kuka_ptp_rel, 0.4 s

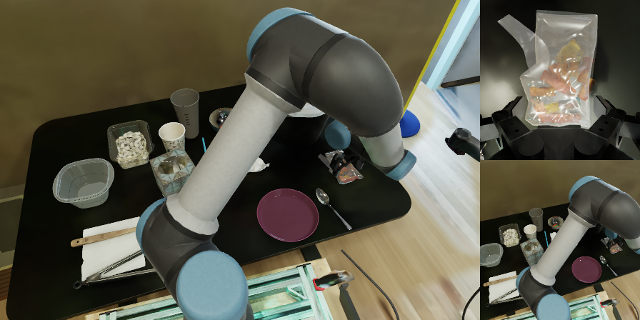R joints -245 -46 99 -142 -90 -73, 391 -511 24, 0 1 -100, 14 -99 -1, 85. Camera -201 0 866, 64 -15 -75, -23 -97 0

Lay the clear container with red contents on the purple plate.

PTP_REL {A1 0.05, A2 0.06, A3 0.31, A4 -0.81, A5 -0.21, A6 -0.43}
GRIP(45.0)
